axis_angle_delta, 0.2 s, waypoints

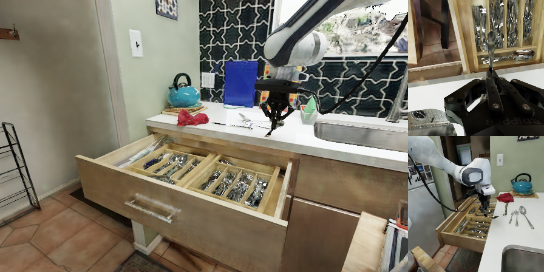R 467 -182 72, 3 0 -100, 99 16 3, 6. Camera 137 522 298, 67 -66 -34, -70 -71 0

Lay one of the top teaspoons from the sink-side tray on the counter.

position: 0.4 -3.8 0.0; rotation: 0.17 0.98 0.00 1.4; gripper: 0.0
